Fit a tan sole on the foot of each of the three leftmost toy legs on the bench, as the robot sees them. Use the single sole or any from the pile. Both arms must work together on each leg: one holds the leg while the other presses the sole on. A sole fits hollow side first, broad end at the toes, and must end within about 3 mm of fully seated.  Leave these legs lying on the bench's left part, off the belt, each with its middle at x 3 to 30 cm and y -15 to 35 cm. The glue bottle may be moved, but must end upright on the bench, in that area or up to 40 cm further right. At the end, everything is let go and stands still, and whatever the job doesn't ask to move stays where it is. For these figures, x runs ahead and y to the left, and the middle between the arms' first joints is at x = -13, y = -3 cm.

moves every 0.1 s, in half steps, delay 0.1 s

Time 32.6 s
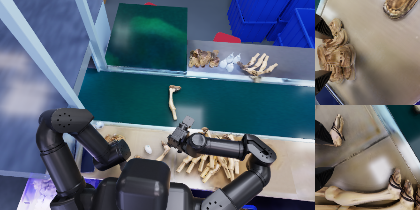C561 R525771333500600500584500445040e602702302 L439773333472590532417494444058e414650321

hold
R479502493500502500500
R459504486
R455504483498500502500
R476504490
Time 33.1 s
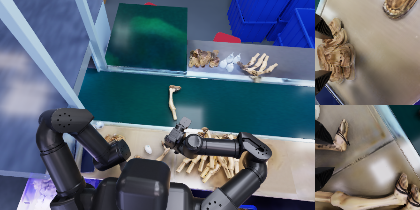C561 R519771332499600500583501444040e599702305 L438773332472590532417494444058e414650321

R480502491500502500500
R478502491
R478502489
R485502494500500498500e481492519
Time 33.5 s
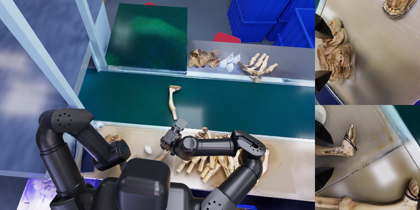C561 R514772330499600500582501443040e595703309 L438773332472590532417494444058e414650321

R485502494e481490517
R485502496
R487502494500502500500
R487502496
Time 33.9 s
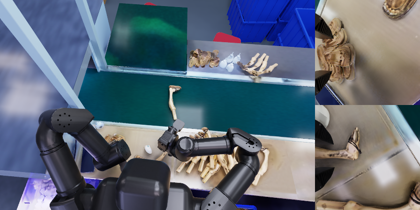C561 R512772329500600500582500443040e592703312 L439773332472590532417494444058e414650321

R491502497
R496502499
hold
hold
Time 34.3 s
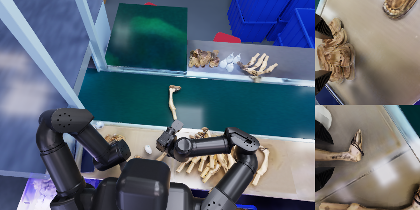C561 R510772329500600500582500443040e591703313 L439773332472590532417494444058e414650321

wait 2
R502506500 L498504500
R502512502 L496508499
R502512502500500498500 L494508499
R504512499 L494508499
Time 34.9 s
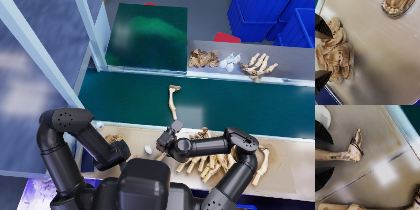C561 R510773329500600500582500443040e591704313 L438775332472591532417494444058e415651321

R502514500 L492508499498498502500
R502514500 L494506499
R502512500 L496508503
R500514500 L498510502
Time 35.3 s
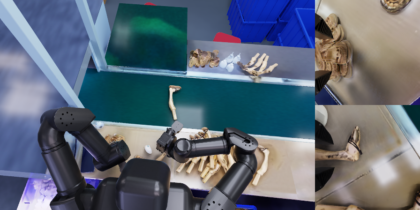C561 R511776329501600500582499443040e590705313 L437776331471591531417493444058e415652322

R500512500 L499508504
R500512500e498494502 L501506504
R500514500e498494502 L501508504
R502512502 L501508504
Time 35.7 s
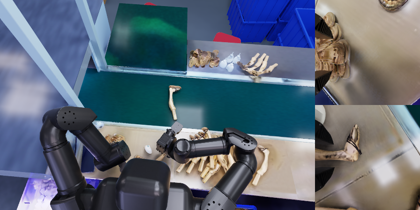C561 R511779328501600500582499443040e590705313 L437778331471591531418493444058e416654324

R500512502 L501506504
R500512500 L499508504
R500512498 L499508504
R500512500 L498508502
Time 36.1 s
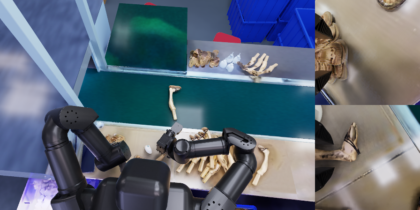C561 R511781329501600500582499442040e590705313 L437780331471591531418493444058e416656325

R500514500 L499508504
R500512500 L499506504
R500512500 L499506504
R498514500 L501508504
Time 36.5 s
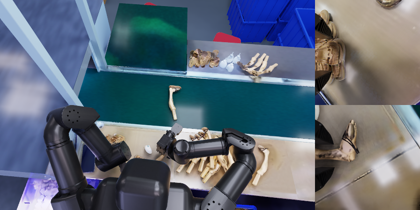C561 R511783329501600500582499442040e590706313 L437781331471591531418493444058e417658326

R500514498 L501508504
R500506500 L501508504
L499508504
L499508504
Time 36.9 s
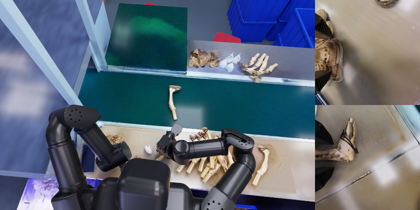C561 R511785329501600500582499443040e590707313 L437783331471591531418493444058e417660327

L499508504
L501510504
L499510504
L499510504
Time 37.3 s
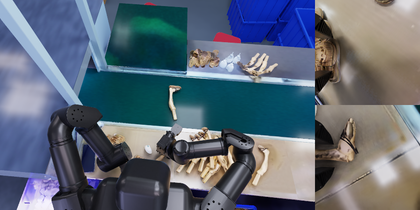C561 R511785329501600500582499443040e590707313 L437785332471591531417493444058e418662328

L500500500
L500500500
hold
hold
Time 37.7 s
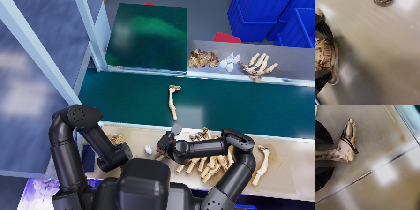C561 R511785329501600500582499443040e590707313 L437786331471591531418493444058e418662329

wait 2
L496494503
L497488505502498498500
R500500500500500500461 L497490505502498498460
R500500500500500500461 L498496502502498500460
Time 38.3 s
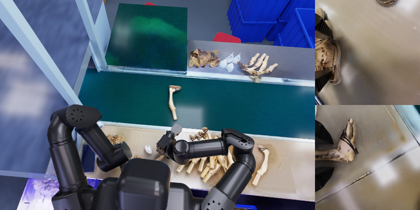C561 R511785329501600500582499443030e590707313 L437784332472591532418495443051e417662328

R500500500500500500471 L498500498500500500460
R502502498500500500480 L497502494498500500460
R502502498500500500480 L497502494498500500460
R500500498500500500480 L497502494498500500460
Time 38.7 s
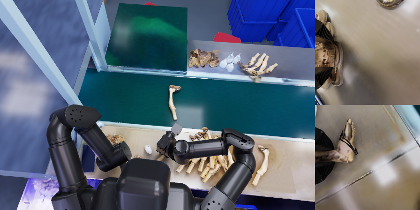C561 R511785329501600500582500443021e590707313 L437784333472590533418495443044e417661328

R500492498 L497494494
R500484500 L497484494
R500454502505500507490 L522454509497492494490
R502426502512500512490 L544428523498486486490
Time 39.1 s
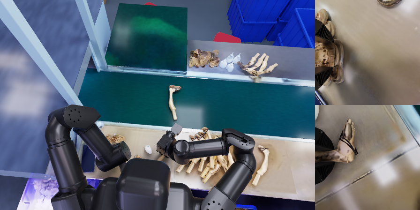C561 R511781328499600501582501443021e592705311 L437781331471592528419493441044e415658325

R502440502517500516490 L563430540503484481490
R502464500517500518490 L563448538501482482490
R504480497513500516490 L558462533499484482490
R504484497513498516490 L558462533499484482490
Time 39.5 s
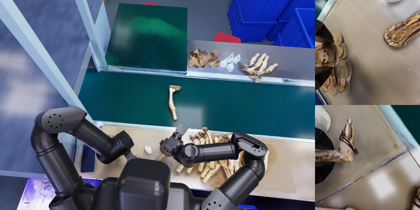C561 R512772329488599512581517443021e599703305 L449770338480595525427502432044e408652320

R504486499515498516490 L560462533497482480490
R506488497512500514490 L558466531497484482490
R503488495513500516490e534514450 L557468529497484482490
R504486497515500516490e535514444 L561466529497484482490
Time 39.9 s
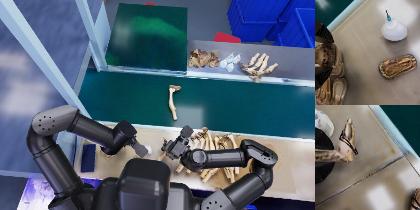C561 R512769329476595522578532447021e607703296 L460764343488597521436509424044e406652319

R503488495512500514490 L558466531499484482490
R501486496513498516490 L557466529497484482490
R504486497515500518490 L558464531497482482490
R506490497512500514490 L555466530497484482490
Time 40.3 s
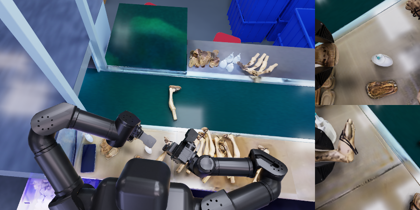C561 R513767330466589530574545450021e612704286 L470758348497598518445513417044e406654320

R505490493512500514490 L557466529497484482490
R506486497515500516490 L560464531497482482490
R505490495510500515490 L556466532499484484490
R503490495512500514490 L555466530497484484490
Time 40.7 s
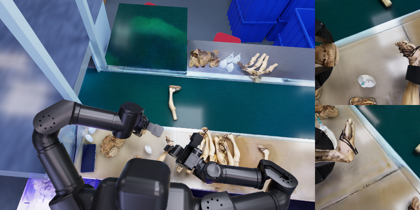C561 R514764329456581540568559456021e617702273 L482750354508598516459518411044e409656323

R504488497515498516490 L559466529497482482490e513522518
R505490493510498515490 L557466529499484482490e513524518
R508488497512500514490 L557468525497484480490
R506486499515500518490 L559464529497482480490
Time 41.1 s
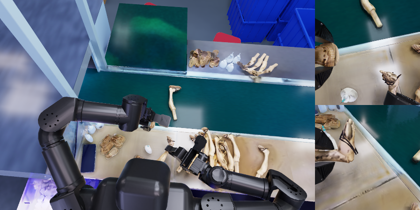C561 R514761329448572546562569463021e620699263 L492745359517597515471520406044e411659325

R505492495510500515490 L551468526497484484490
R508490497513502516490 L551470524499482480490
R506484499520500521490 L555470528498478476490
R510486498518500521490 L557470527498476474490
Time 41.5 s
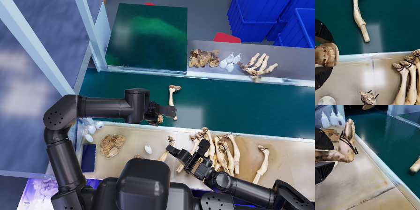C561 R515757329437555555550583474021e621696252 L504738365529594517489521403044e415663328

R512486498518502521490 L554472524500476474490e507540519
R509482509518504523490 L552474522502478473490e503544518
R509480517516506524490 L554476520499478472490
R506474539511512520490 L550478520500478474490
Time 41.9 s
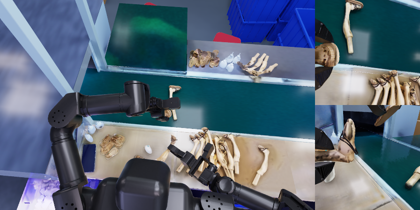C561 R516752331431536562534593485021e620695247 L515733370543587525510523403044e416670331

R505470558507516519490 L546478519500480476490
R499472545506510513490 L532482513499486482490
R502474548504512510490 L531482513499486484490
R500468561502516514490 L537480516501484482490
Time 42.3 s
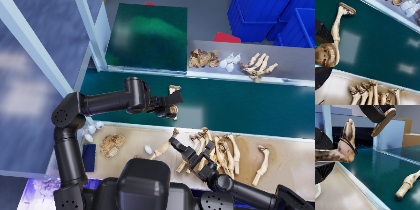C561 R517748340433528569524596485021e621697251 L521730373550581530523521405044e417674333

R497466555504512514490 L534484513499486482490
R499468555504512512490 L532484513499486482490
R502466562502516512490 L537480516501484480490
R497468555504514512490 L534484513499486482490
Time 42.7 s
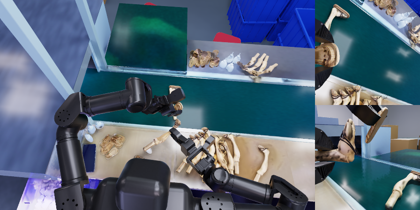C561 R517742351439521576513598483021e620700260 L528727376557574536536518408044e418678334

R497466555504514512490 L532484513499486482490
R500466561502516514490 L537480518501482482490
R499466555504512512490e486526541 L532484513499486484490
R499480529503506506490e492520515 L536484510499484480490e511538506
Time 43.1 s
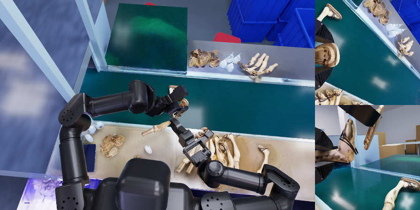C561 R516735364446514583501599484021e618703271 L536724380561566544549512414044e420684335

R502496510 L537482518500478476490e513546506
L529492503499488484490
L504508489499496492490
L488510488
